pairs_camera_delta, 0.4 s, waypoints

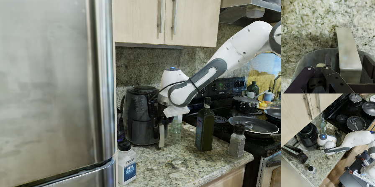R 110 196 929, -11 90 41, -88 11 -46, 59. Camera 522, 1 -98 -21

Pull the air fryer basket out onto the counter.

position x=-5 y=+0 z=+3 rotation rx=+1.0 ry=-0.6 rz=+0.9 grip=-50
